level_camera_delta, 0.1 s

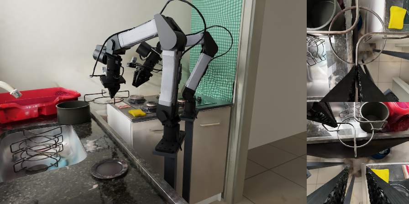R -93 164 1075, -56 79 -27, -42 1 91, 38. L -193 197 936, -16 94 31, 89 -1 46, 5. Camera 348, 0 23 97, 100 0 0

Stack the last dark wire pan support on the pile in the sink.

R526512528498536491513 L447500474500496500495
